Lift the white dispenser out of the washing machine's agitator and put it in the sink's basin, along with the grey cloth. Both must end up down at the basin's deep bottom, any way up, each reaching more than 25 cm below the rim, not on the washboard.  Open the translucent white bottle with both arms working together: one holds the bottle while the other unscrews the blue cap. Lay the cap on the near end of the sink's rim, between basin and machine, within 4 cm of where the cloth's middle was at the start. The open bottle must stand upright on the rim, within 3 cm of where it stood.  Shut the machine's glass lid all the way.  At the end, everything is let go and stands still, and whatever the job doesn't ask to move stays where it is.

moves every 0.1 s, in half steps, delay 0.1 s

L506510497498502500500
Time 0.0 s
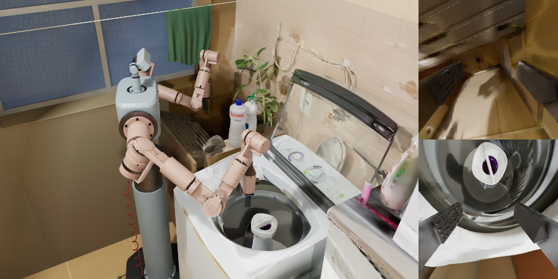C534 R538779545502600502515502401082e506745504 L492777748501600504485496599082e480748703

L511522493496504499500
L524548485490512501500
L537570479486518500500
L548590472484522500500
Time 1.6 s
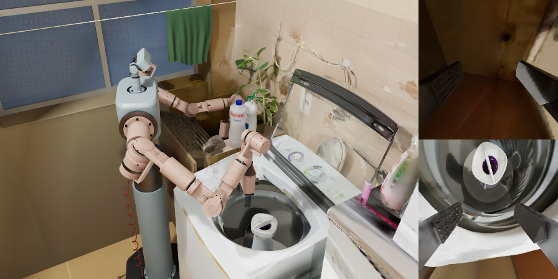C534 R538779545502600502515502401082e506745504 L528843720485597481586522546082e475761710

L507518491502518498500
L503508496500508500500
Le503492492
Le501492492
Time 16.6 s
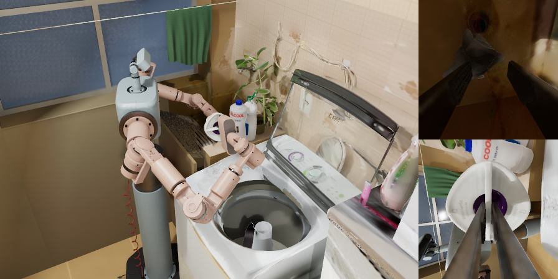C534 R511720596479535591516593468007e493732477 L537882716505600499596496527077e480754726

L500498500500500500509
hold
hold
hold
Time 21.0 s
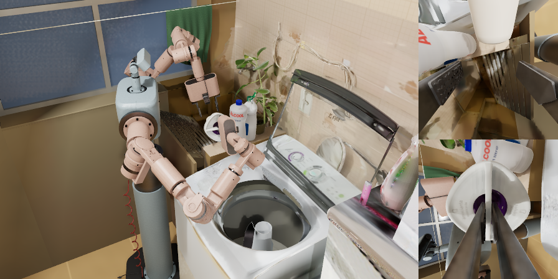C534 R511719596479535591516593468007e493732477 L500729642523597498405522476081e461651710

L513476437469498492500
L510486459478498495500
L505490477488500496500
L503496490
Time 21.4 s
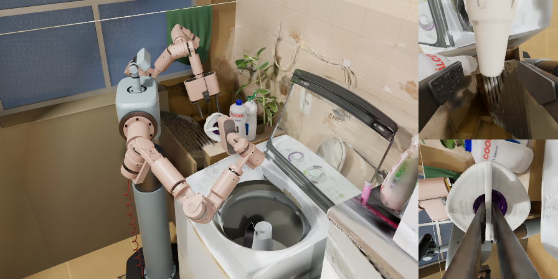C534 R511719596479535591516593468007e493732477 L501725633527595483406521472081e460650713

hold
hold
hold
L503504492
L504510486
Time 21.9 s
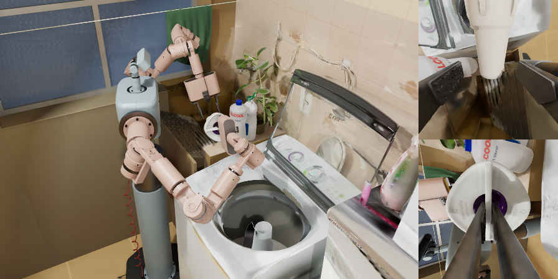C534 R511719596479535591516593468007e493732477 L501725631527595482406521472081e461651712

L507518479
L510524471
L510526469
L510524471
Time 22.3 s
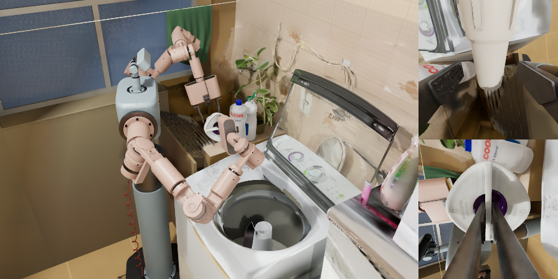C534 R511719596479535591516593468007e493732477 L503729625527595482406521472081e462653708

L507518479
L504512486
L503506494500500500460
L500502498500500500460
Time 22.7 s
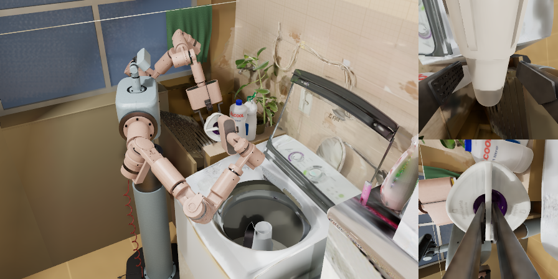C534 R511719596479535591516593468007e493732477 L504731623527595482407521472058e462654705

L500500500500500500460
L500500500500500500460
L500500500500500500460
L500500500500500500460
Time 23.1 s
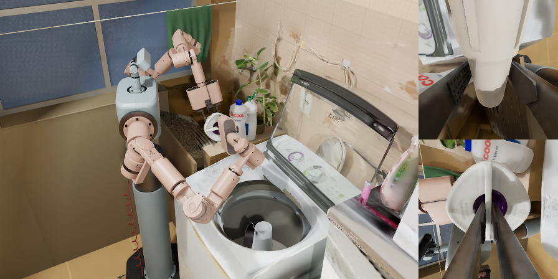C534 R511719596479535591516593468007e493732477 L505731623527594482407522472056e462654705

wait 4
R500500500500500500524
R500500500500500500524
R500500500500498500511
hold
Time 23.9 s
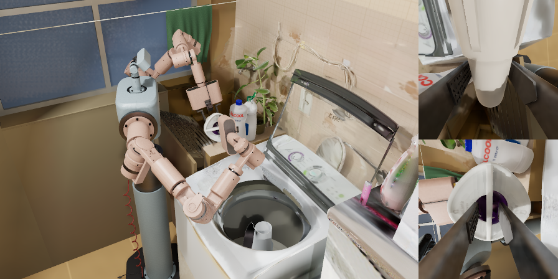C534 R511719596479535591516593468030e493732477 L504732623527595482406521472056e462654705

hold
hold
R502496488 L498504512
R505492477 L495510523
R521482454500502500540 L486514555510502503490
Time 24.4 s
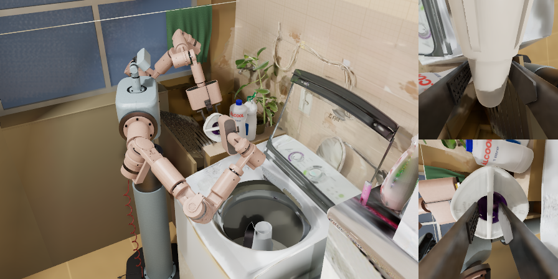C534 R512718593478535591516593468042e492730476 L503733627526595483406521473056e462654707

R533474436500504502540 L478516582520504505490
R577482458499522504528 L469512607537508507490
R614494492497536506513 L463508620551512509490
R626500506497540506500 L458506623553512511490
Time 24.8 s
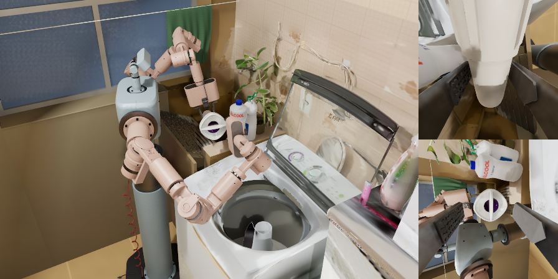C534 R527715586491535593509593465082e492728474 L498736647521598506404522483056e462653709

R628500512499538506500 L458506623555512512490
R626492512499538506500 L460506624555512510490
R624484511497540506500 L462510624557512510490
R618472510490540497500 L488522617553516511490
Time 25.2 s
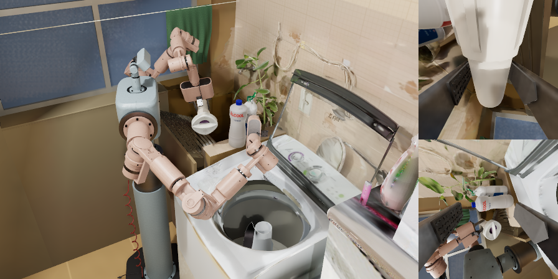C534 R554714588517537591493593464082e496724478 L489737673516589542401517501056e461653705

R612458510485538490500 L508532614551518511490
R600442508475536476500 L540550601541522510490
R590436507466534469500 L565562584531526510490
R586424506462534468500 L576568577529524512490e564572517
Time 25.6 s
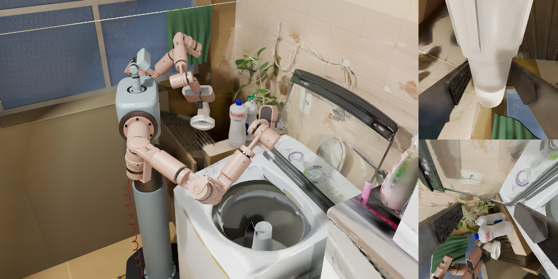C534 R578703589550548571493585447082e503708489 L499748696520572566403505524056e468662703

R582418505462534468500 L581570574529524512490e566580517
R578412507462534468500 L579574572527524512490
R576412509462534468500 L579572572527524512490
R576408509462534468500 L582570574527524512490
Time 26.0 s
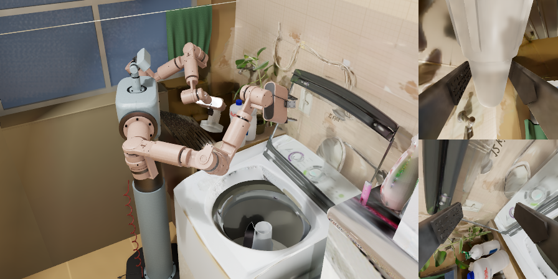C534 R594688588574550545494571430082e507691504 L515761709527562574409492540056e478675706

R578410507464534469500 L581572574527524512490e545586524
R569418510466530471500 L581572574529524510490e542592530
R563424511467528475500 L579574574529524512490
R551440509474524480500 L573568569525522512490
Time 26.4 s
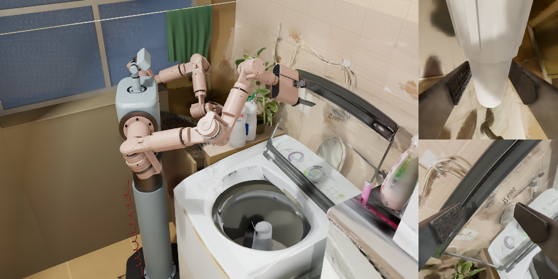C534 R611670588591539511487552415082e507676526 L534777725538547580420473554056e486692710

R537452509480520483500 L570562564523522509490
R523470509485512490500 L556550550519518507490e517564525
R513482506491506495500 L543540540515514506490e513556526
R506492503 L526530528509508505490
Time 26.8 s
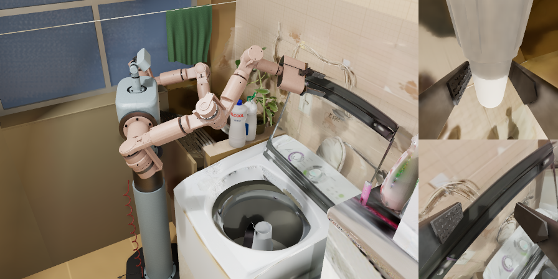C534 R616664589594533500484545412082e505672537 L545787735546539580429462559056e489703713

L518518519506504503490
L509508507
hold
Le501506508
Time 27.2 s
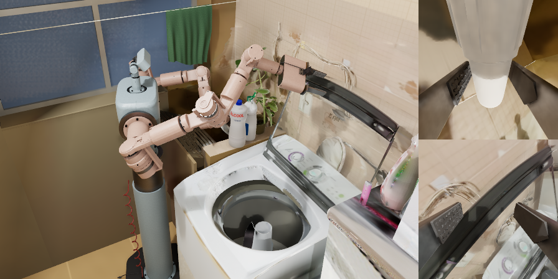C534 R616664589594533499484545412082e505671539 L547789737546539580430460559056e489706714

Le501506508
hold
hold
hold
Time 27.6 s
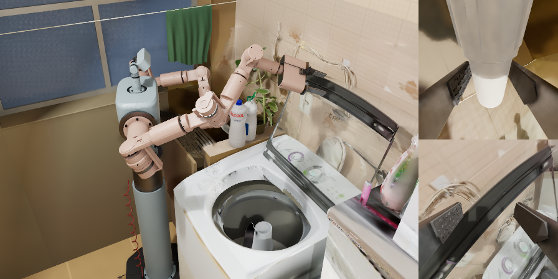C534 R616664589594533499484545412082e505671539 L547788737546538580430460559056e489707715

hold
L497506506500500502490e500502502
L486528516499496510490e501508506
L470558530495488522490e503518510
L450586539491484533490e504526515
L435606545487480539490e503532519
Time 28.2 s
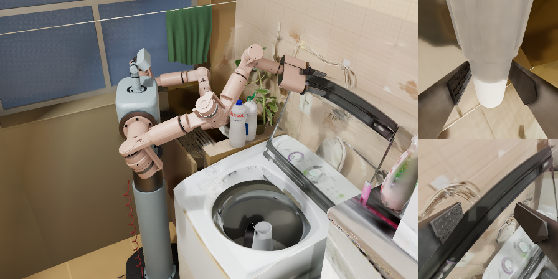C534 R616664589594533499484545412082e505671539 L540802743532549581434450556056e490711718

L419624543480476544490e503538523
L408638538473474547490e502544527
L402644525468474544490e500548528
L402648510462474539490e498552530
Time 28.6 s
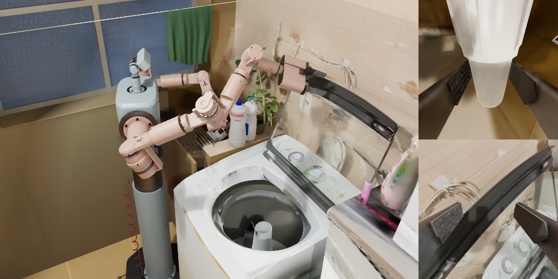C534 R616664589594533499484545412082e505671539 L523827749503568574442441556056e490718722

L408644495457476534490e496554532
L419638485454476528490e493556533
L437630473453476518490e492556531
L459622472454478508490e490556531
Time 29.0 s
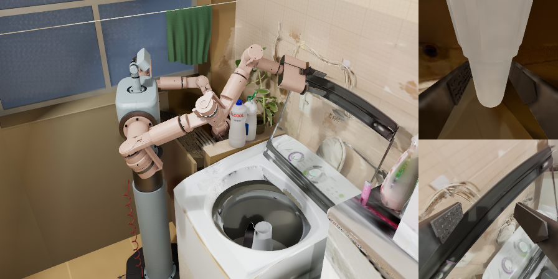C534 R616664589594533499484545412082e505671539 L506858745475588542444452568056e489730729

L480608473460482500490e488552531
L499596480463484493490e486552530
L512584488469486488490e486546528
L523570497476488485490e485542522
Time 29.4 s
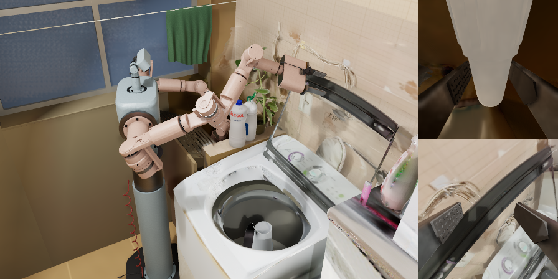C534 R616664589594533499484545412082e505671539 L507876741477596518437471572056e486739734

L528556504480490483490e485536520
L525542508486490486490e488528516
L521530511491494489490e490522511
L511518506495496493490e495512507
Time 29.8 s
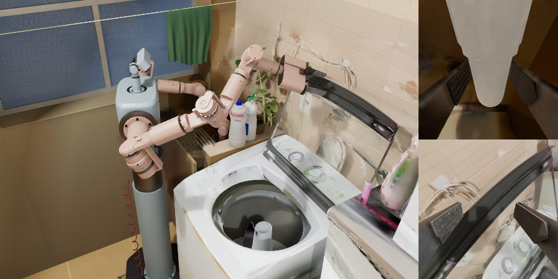C534 R616664589594533499484545412082e505671539 L513885742487599506430487571056e484745737

L504506503e497506504
hold
hold
hold
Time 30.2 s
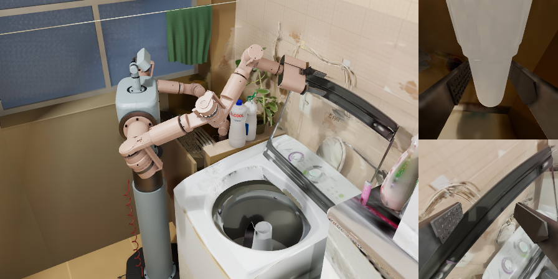C534 R616664589594533499484545412082e505671539 L513886742488599505430488570056e484746738

hold
R514504500 L498500500500500500527
R526508500 L500500500500500500527
R547516498 L502500502502500500517
R563524499
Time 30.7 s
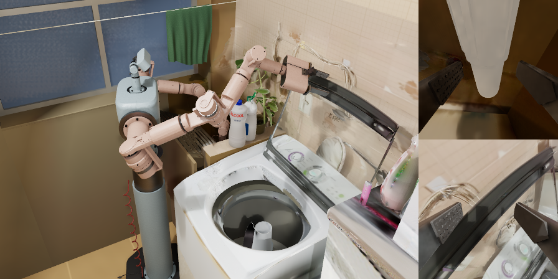C534 R622664589595533499484544412082e505672542 L513886743488599505430488570081e484746738

R555528500
R545530498502500502500
R520534499
R499538496 Le499500510
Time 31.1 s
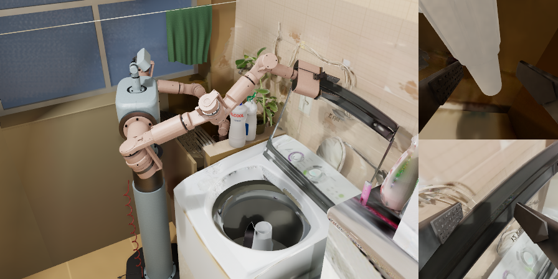C534 R630671589594533500484545412082e507675545 L513886743488599506430487570081e484745738

R490534488502500502500 L500486498e504484513
R484530488501500504500 L502474498
R463514477505500511500 L513438496
R444498468506498517500 L521412493
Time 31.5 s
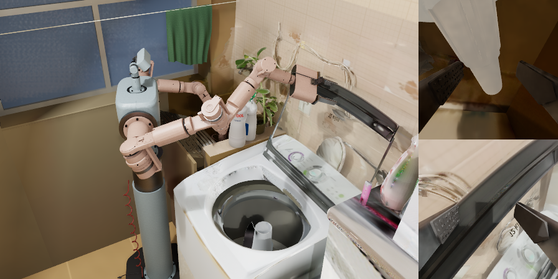C534 R625673586593536501483548414084e507676537 L513878742486599505430487570081e487737736

R427498459511498524500 L547394484514530498500
R419500456516500527500 L566390473529558496500
R407506455526502530500 L574390464535570495500
R398510451534504533500 L577390458537574495500
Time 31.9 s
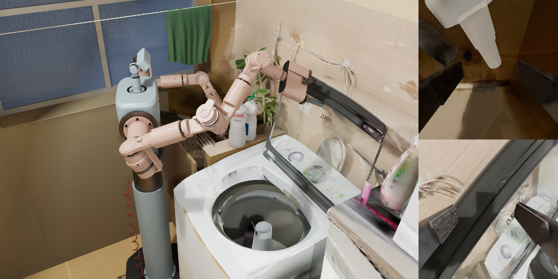C534 R610672579586550507474557422084e506673527 L524859738494597525455475586081e490720724

R396518451534506533500 L560388458533566497500
R396522451536508533500 L545386452527560498500
R396528453535508535492 L521378448518546499500
R395528455535510537492 L502376446512534498500
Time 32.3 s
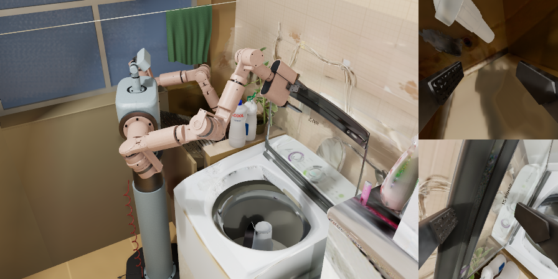C534 R588675571573565520455568443082e503672513 L531836730509590543493457590081e487702705

R396532453533508537481 L489372446510530497500e466384485
R402536450530506534483 L485372447508528499500e465386505
R407538441524500528485 L487372446506530499500
R412540437521496521490 L485372445508530497500
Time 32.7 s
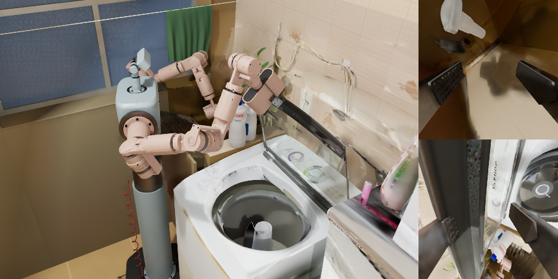C534 R566683562555576534436565459061e500677499 L527810720518587546510452587081e479680701

R419544432520494517492 L485374445508528497500e453410518
R426550425518492515494 L483372445508528497500e458418539
R435558418517490510500 L483374445506528499500
R443560419515490508500 L485376445506528499500
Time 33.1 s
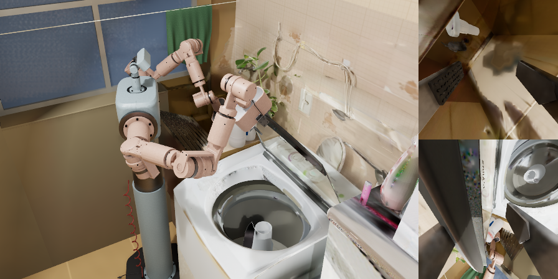C534 R550693547544576547432563463054e492689480 L523784709527584548528446579081e469662702

R447570418513490506500 L484376439506528497473
R450574422514490504500 L481378435506528497473e457450530
R454582427513492506500 L480382427492512501489e474462553
R457588429513494506500 L477390418477498505500
